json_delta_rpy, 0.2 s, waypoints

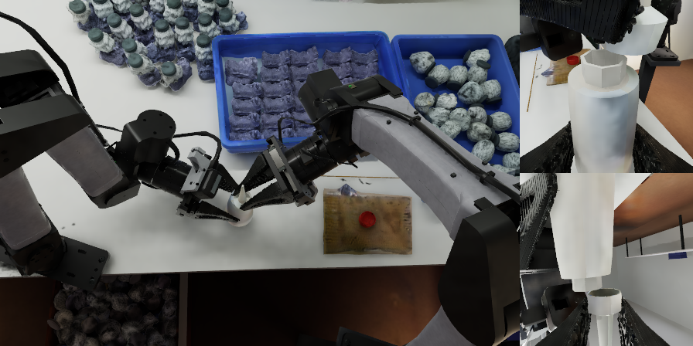R 162 19 146, -62 64 -45, -75 -66 9, 24. L 170 30 64, -6 -98 -21, -100 5 2, 45. Camera -3 -3 700, 36 2 -93, 30 -95 9

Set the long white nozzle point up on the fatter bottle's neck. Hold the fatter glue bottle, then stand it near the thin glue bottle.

{"right": {"position": {"x": 9.2, "y": 2.1, "z": 4.6}, "rotation": {"roll": 1.7, "pitch": -0.3, "yaw": -1.0}, "grip": 0.00}, "left": {"position": {"x": 0.1, "y": 0.0, "z": -0.2}, "rotation": {"roll": 0.0, "pitch": 0.0, "yaw": 0.1}, "grip": 0.00}}
